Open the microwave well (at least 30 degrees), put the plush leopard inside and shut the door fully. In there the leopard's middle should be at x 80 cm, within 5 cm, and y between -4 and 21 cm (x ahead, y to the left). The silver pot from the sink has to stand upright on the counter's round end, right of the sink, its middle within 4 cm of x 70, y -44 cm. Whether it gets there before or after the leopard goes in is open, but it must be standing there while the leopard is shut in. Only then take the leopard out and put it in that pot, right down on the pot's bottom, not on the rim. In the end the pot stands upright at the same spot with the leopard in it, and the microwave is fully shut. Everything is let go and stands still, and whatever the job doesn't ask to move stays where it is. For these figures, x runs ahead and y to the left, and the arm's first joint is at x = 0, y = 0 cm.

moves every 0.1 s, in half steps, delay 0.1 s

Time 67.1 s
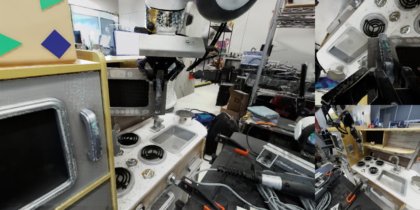C521 R502534365499592538400502492019e590409298

R486496404500528504490
R484496409500526504490
R486496430498518505490
R483496438497516503490
R483496444497514503490
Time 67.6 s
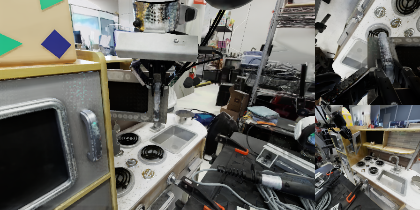C521 R501534353505592539400501510019e591409295

R482496447496514502490
R482496451496512502490
R482496458496510502490
R484496461496508502490
R485496463496508502490
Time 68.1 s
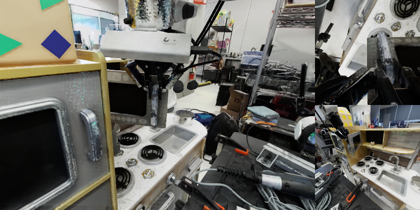C521 R499534346508592538402500519019e590409294

R483496466496508502490
R483496466497508499490
R486496471
R488496477
R489496483
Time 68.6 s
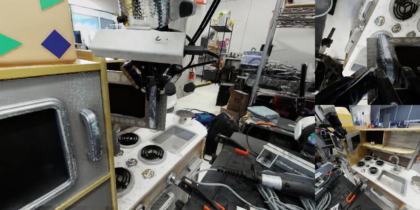C521 R498534342509592538403500524019e589409293

R489496485
R489496485
R490496487
R492496490
R493496494
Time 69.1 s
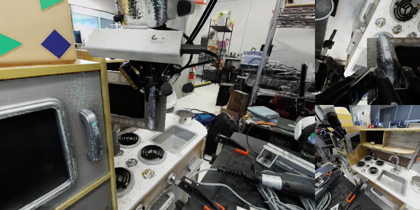C521 R498534341510592537403501526019e589409293

R495496498
R496496500
R494496502
R494496502
R496490500499496503540
R495484498499494503540
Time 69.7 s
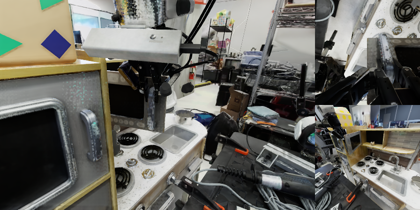C521 R498534340511592537403501525019e589409293

R499444492493482503540
R512412486486472504540
R526398494479462502540
R538394502478458500532
R547428524478454498523
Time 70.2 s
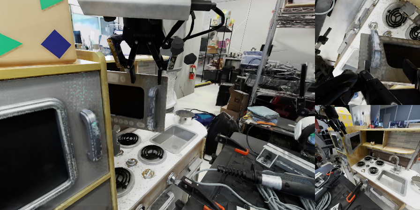C521 R494521338503595532400500508059e596407292

R553466543480454498515
R552500556479452496506
R551520561478452494500
R545526561479452496500
R539524562480452498500
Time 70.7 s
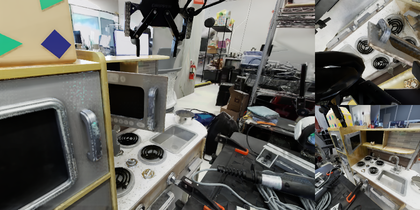C521 R499511346497598518403501475079e607407292

R532520567480452500500
R529516568480452500500
R527518571482454499500
R528520573482454494500
R528522573482454492500
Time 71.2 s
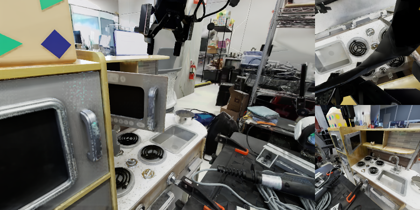C521 R504510357492600504417495444079e607407295

R528522573482454492500
R520524574486456497500
R514528574487458501500
R501534571493464509500
R492538568496468517500
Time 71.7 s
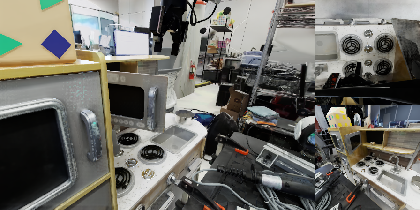C521 R506510367490599491440487421079e600408299

R481542564500472526500
R473546565504476535500
R468550568505478539500
R469552567506480541500
R468558568513482540500
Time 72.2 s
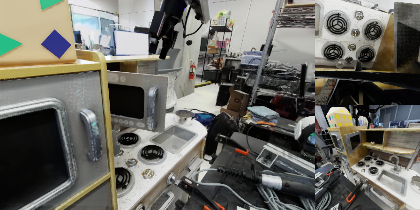C521 R498513375471594484463474411079e593409302

R464562569516486539500
R457570568521492535500
R449578565525498533500
R467570555521502519500
R466576553522508517500
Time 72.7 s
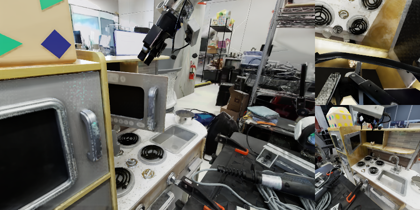C521 R486518382445583487483474405079e584412305

R462576555525510518500
R466572553525512518500
R467580555526514515500
R466586558528514516500
R472582557525514513500
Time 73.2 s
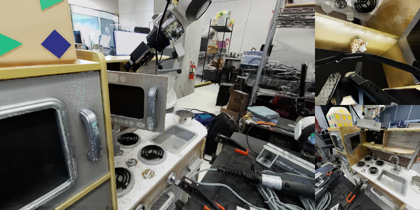C521 R474525386432574496487483402079e575416307

R470588558525514513500
R468590559524514511500
R470588558524514510500
R479588552515512500500
R487584547508512494500
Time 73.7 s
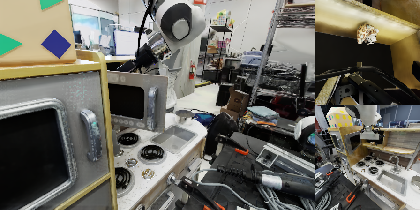C521 R460534390420559510485496401079e564424311

R495576541505510491500
R503570538502510490500
R511564537500510489500
R518562534500510489500
R522558532500512489500
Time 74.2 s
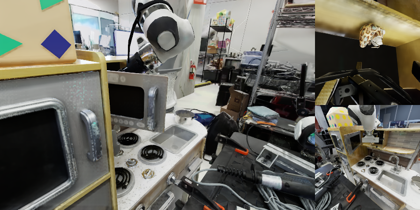C521 R452539393418557511486499401079e557431314

R526558530500512489500
R527558528500512489500
R527558528499510487500
R531556528499510487500
R537552526499510487500
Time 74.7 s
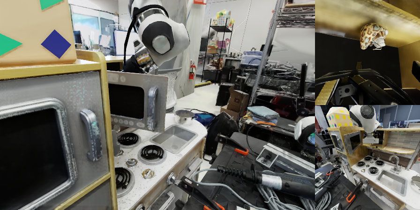C521 R449541394418556512485499401079e555433315

R541550526499512487500
R543548525499512487500
R545546525499512487500
R544546523499510487500
R538540519498508490500
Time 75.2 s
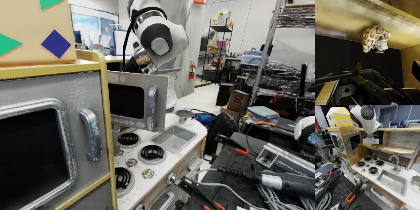C521 R449543395418556513484500401079e554435315

R528528510497506493500
R516514502
R507502495
R501496493
R501494493
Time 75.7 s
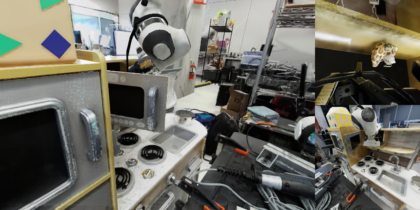C521 R453549398422560516480501402079e553436317

R502494495
R502494495
R502494495
R502494495
R502494495
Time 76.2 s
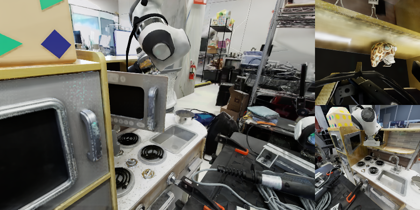C521 R453548398422560516480500402079e553436317

R502496495
R503500497
R503502497
hold
hold
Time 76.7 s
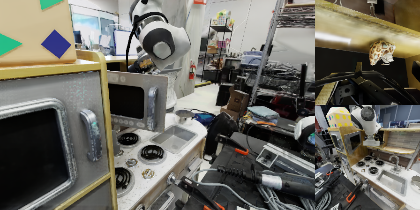C521 R453548397422560516480500402079e554436317

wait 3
R481514506502500506500
R467524509502500510500
R455534512504500514500
R456532514505498513500
R454536519505498513500
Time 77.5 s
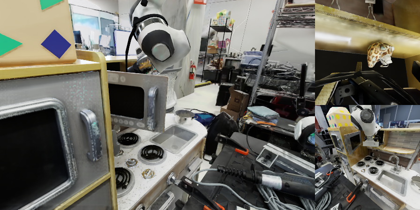C521 R452549396421559516479498402079e553437317

R455532521507498512500
R453528522508498514500
R457524522508498514500
R459524521507498512500
R461522521507498512500
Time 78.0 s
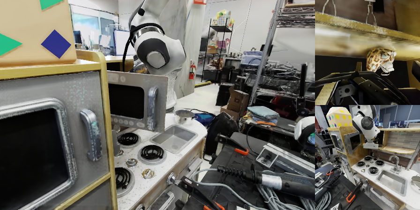C521 R448553397419556516479498402079e550441318

R462520523507498512500
R462520523507498512500
R467518520506498510500
R474514520506498510500
R477512518506498508500
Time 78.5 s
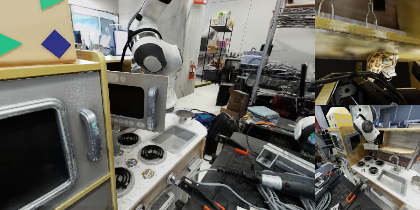C521 R445556397417554516480499402079e548444319

R479508517506498508500
R480508519506498508500
R480508519506498508500
R485510515505498507500
R489510511
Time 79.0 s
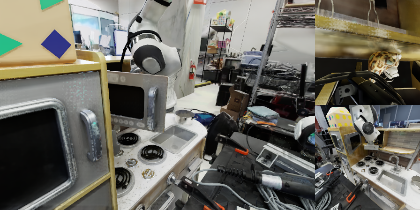C521 R443556398416551517480499402079e547445320

R493506505
R496500500
R497496497
R500494496
R503496497
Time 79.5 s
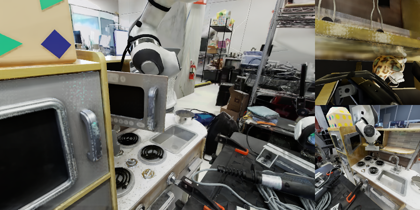C521 R442557400415550517481500402079e547448321

R506498498
R506498498
R506498498
R506498498
R506498498
R506498498
R506498498
R506498498
R506498498
R506498498
R506498498
R504498498
hold
R502500499500500500460
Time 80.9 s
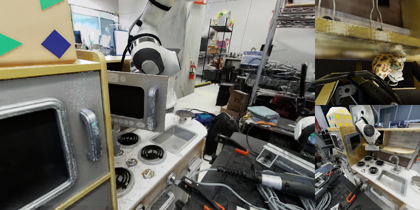C521 R442557400415550517481500402079e547447321

R500502500499500498460
R500502500500500500460
R497502499500500500460
R497502499500500500460
R497502499500500500460
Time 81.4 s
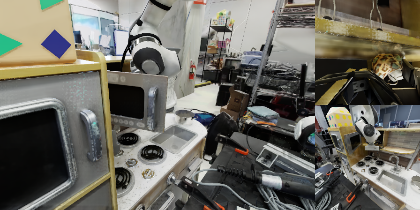C521 R442557400415550517481500402045e547447321

R498502501500500500460
R500502500500500500460
R500502500500500500460
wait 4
R516476498
R534450494
R534450492
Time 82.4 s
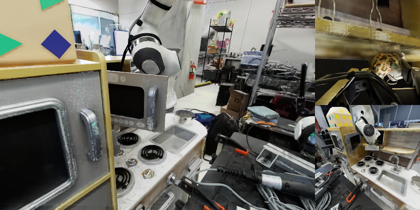C521 R443556400415550517480500402042e547446321

R527456491
R517472489
R509488490
R505496491
R503498492
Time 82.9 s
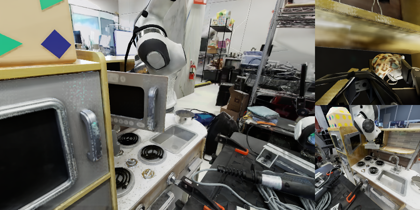C521 R447551400415550518479500402042e550441320

R500494494
R498492496
R498492496
R499496498
hold
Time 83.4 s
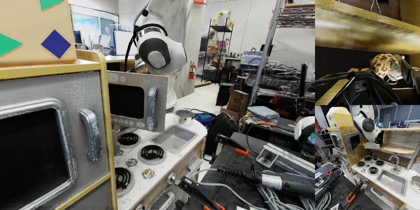C521 R447550399415550517481501402042e551441319

hold
hold
hold
hold
hold
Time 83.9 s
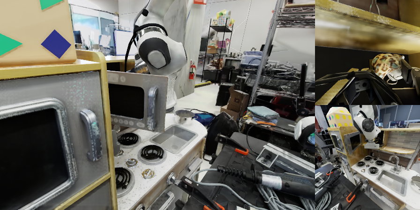C521 R447550398415550517481501402042e551440319

hold
R528496499
R558492493
R584486489
R575482488
R583476487
R587476485504498498490
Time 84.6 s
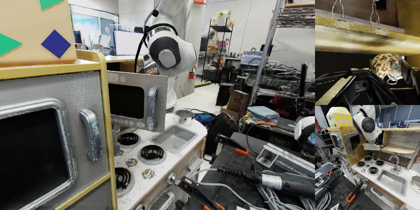C521 R456550398415550517480498402042e555436320

R598478485
R578480489
R581482496503502497490
R586486503501504493490
R594490508500504489490
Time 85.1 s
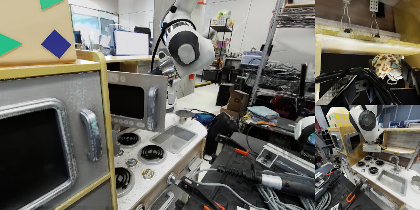C521 R471549396416552517479498402041e562429319

R573490508501504491490
R575494518499508487490
R578500526497512482490
R590506534494514476490
R572502533496512480490
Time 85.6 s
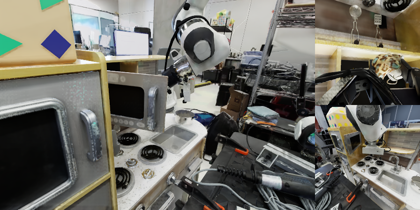C521 R485549398421559518477498403041e568425318

R574502536496514480490
R578506541494516476490
R587510548493520473490
R570506542495516478490
R570508549495518478490
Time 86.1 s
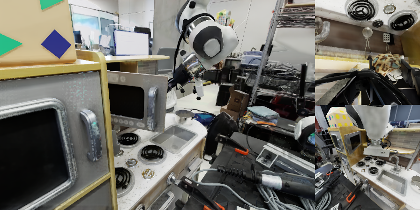C521 R499552403431570519471498404041e571423318

R573512554495520478490
R582516561494522476490
R561512553497518482490
R558518560498520484490
R555528570498522484490
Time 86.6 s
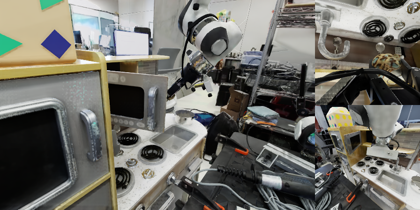C521 R512555409441578521463497407041e572423319

R561536583497526482490
R544530575500520485490
R536534587501522487490
R532538597502524488490
R536544611502528488490
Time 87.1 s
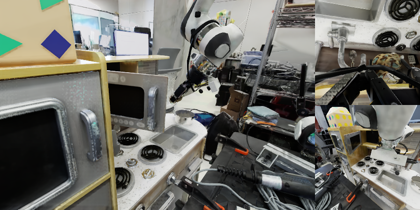C521 R521559416448582523453496412041e571426323

R528538599502522490490
R530540602502524490490
R529542605502524490490
R533544614502526488490
R526538599502522490490
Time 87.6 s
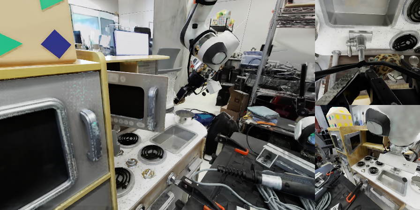C521 R528566428454584527443495418041e567432329

R528542603502524490490
R529544605502526490490
R534546612504526490490
R526540599504522490490
R527542601504522490490
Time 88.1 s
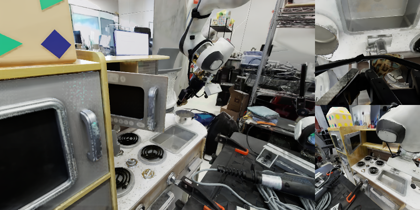C521 R534572441460587530433494426041e564441336

R529544605504524490490
R532546612504526490490
R526540598505522491490
R526542599505522491490
R527544601505524491490
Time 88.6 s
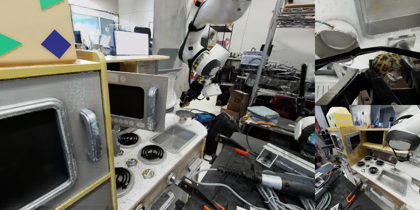C521 R540579452466588532425495434041e563450342

R530546609502524490490
R522540595505520491490
R518546594503518492490
R514552596503518492490
R515558602503520492490
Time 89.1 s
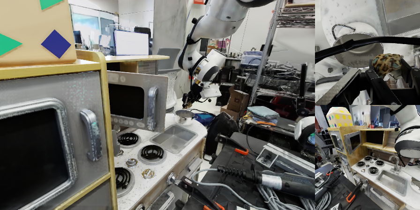C521 R547585464473590534417496445041e563461348

R506548582504514494490
R496564573503510497490
R485574569503506497490
R481582569504506498490
R481568558
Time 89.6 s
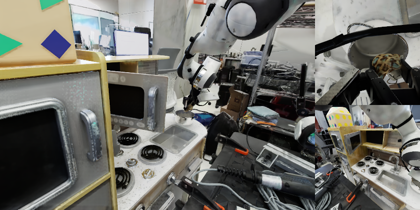C521 R552595476480591536411498454041e564477354

R477566549
R471560540
R468554537
R467550531
R469544528
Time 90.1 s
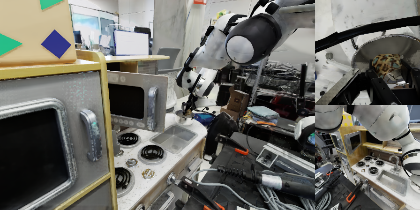C521 R553605481481591537410499456041e568490357

R469540524
R470534521
R470532517
R469530515
R471532514
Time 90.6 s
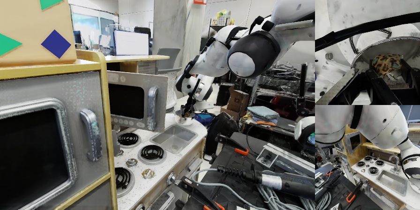C521 R552610484481591537410499457040e570498358

R472528512
R472522510
R472518505e515532500
R471514503e511526500
R471510503
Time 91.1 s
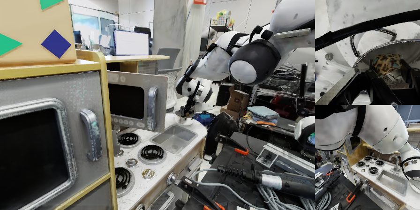C521 R552612485482591537410500456040e572502358

R472506505
R474506505
R481508501
R490506502
R499502503
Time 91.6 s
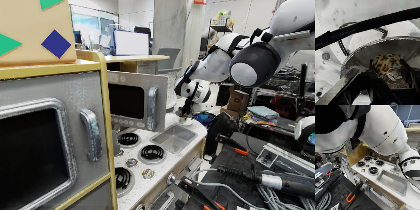C521 R549613485480591537411499455040e573504358

R502500504
R503498503
R503496501
hold
hold
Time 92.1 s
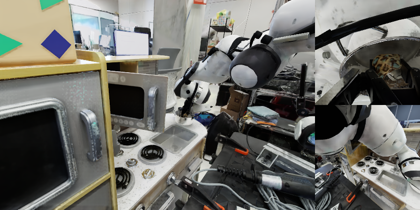C521 R548614486481590538411500455040e574505358

hold
hold
R501496497497500499518
R501494497497500499518
R502482495498500501518
R503470492498500501512
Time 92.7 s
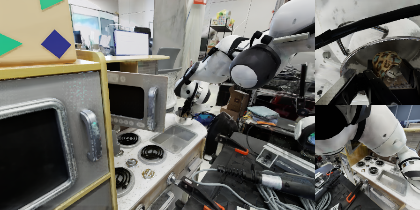C521 R549614486481590538411500455051e573504358

R509424479
R512386462
R504364431497492497500
R491356400495486498500e453272465
R489398401493486499500e466316466
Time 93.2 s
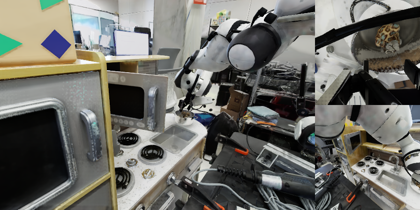C521 R549599487481589541411502455058e570492357

R483418371490480496500
R483426351488474492500
R478418338491468489500
R484432368492474492500
R482422364495474493500
